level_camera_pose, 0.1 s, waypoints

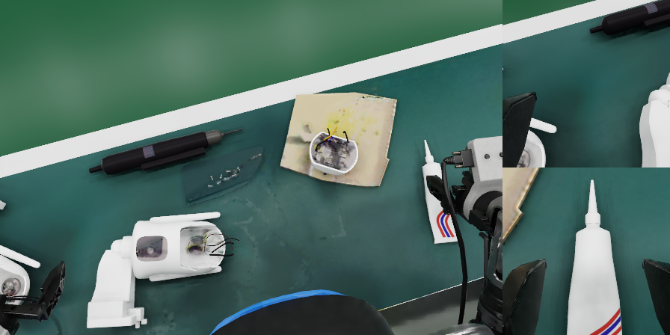R 310 623 185, -9 77 63, 99 1 12, 56. L -281 531 42, 8 60 80, 100 -2 -8, 82. Camera 691, 0 95 31, 100 0 0
R578656296491577563599501512056 L430633260508560580600498492082

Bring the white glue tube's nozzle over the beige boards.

R578656296492577563599501512056
